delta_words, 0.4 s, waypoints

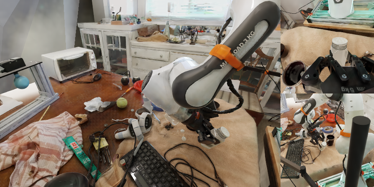R 274 409 367, 76 64 -5, -21 17 -96, 43. Camera 506, -1 52 86, 100 1 0

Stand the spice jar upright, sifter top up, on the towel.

R right 26 down 8 near 18 tipnear 9 ccw 9 tipright 20 close 41
